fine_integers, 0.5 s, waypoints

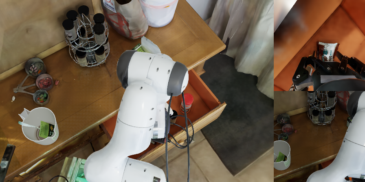R 312 -24 -236, -10 0 -99, 1 100 0, 87. Camera -206 -91 1384, 40 10 -91, 25 -97 0
31211,-2445,-23611,-112,-30401,-50,8720

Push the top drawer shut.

31171,-2406,-18497,-7,-30390,-7,8720
